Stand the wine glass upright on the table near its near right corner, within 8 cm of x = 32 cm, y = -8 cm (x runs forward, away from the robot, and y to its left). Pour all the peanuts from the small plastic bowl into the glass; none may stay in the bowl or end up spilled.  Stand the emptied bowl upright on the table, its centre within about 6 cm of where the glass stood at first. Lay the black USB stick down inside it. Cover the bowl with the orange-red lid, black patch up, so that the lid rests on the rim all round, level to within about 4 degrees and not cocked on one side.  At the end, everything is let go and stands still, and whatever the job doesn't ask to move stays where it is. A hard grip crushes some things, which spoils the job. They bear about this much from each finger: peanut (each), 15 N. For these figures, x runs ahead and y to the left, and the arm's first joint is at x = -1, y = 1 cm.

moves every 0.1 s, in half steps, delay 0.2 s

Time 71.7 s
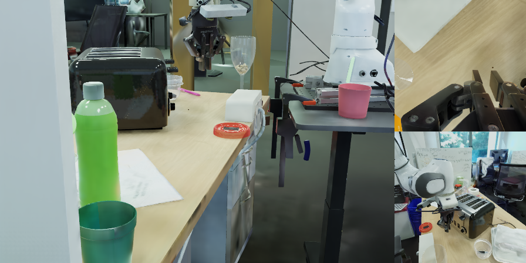C517 R506557582502600502414503449018e585408596

R512508426495514506500
R517512415496516505500
R517518405496516505500
R512524402496514505500
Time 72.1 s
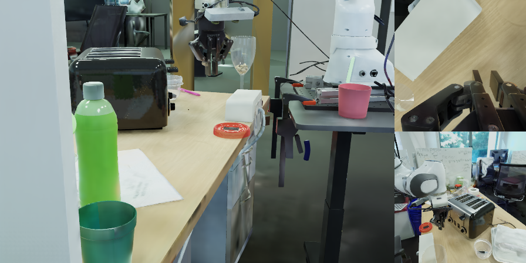C517 R511559572502600502411502454018e585408593

R509530404495514503500
R506536403497514502500
R503540406496514501500
R499540411496512501500
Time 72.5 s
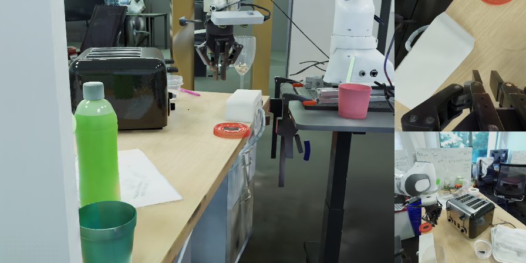C517 R516560559500600502408501462018e585408589

R489536425494508502500
R483532437494508502500
R480530446496506501500
R477528453496506501500
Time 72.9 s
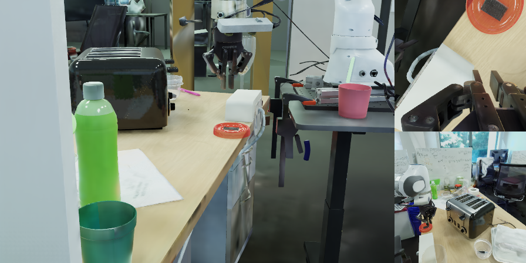C517 R520564548500600502405501467018e582410586

R476526455496504501500
R477524460e467522474
R477522463497504502500e470520474
R479522463
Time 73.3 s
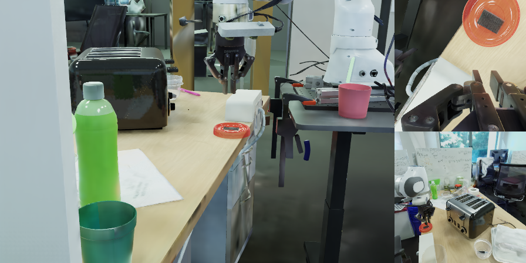C517 R521566543501600502405501470018e580411584

R481520462496504501500
R479520463496504501500
R478520472496504501500
R476518475
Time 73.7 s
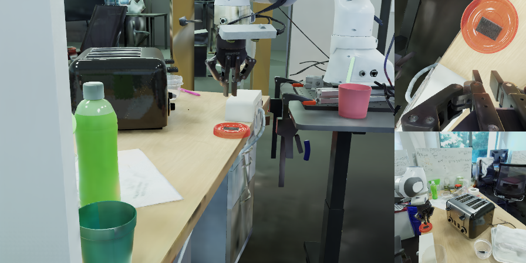C517 R522567540500600502404501471018e580412582

R476518480
R475516481
R475516481
R476516480
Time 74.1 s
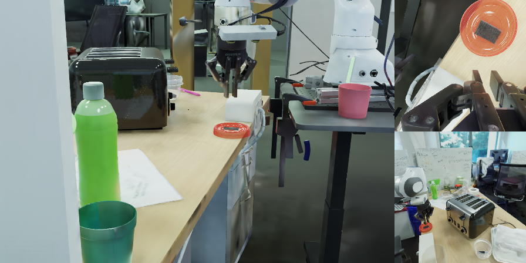C517 R522567540500600502404501472018e579412581

R480516482
R486514487
R493508493
hold
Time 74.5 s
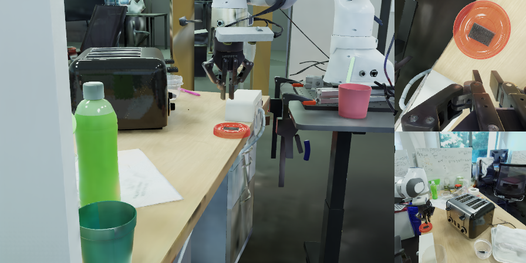C517 R519568538500600501404500472018e577413580

R501496502
R504492502
R504492502
R504492502
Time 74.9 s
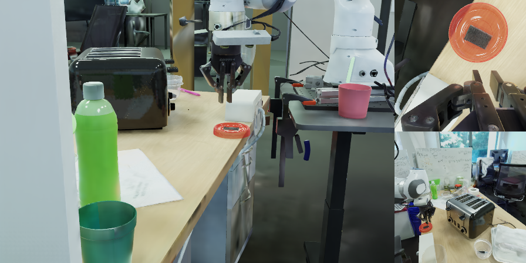C517 R518570537500600500404500473018e575415580

R504492502
R504492502
R504492502
R504492502
R504492502
R505494504
R508496504
R508498504
R505500504
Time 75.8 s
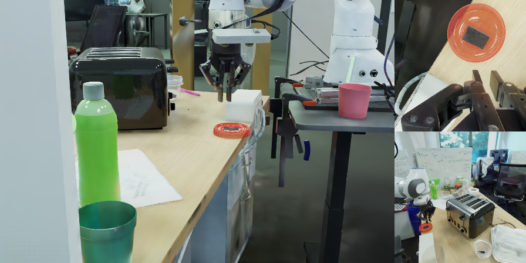C517 R518569537500600500404500473018e576414580

hold
hold
hold
hold
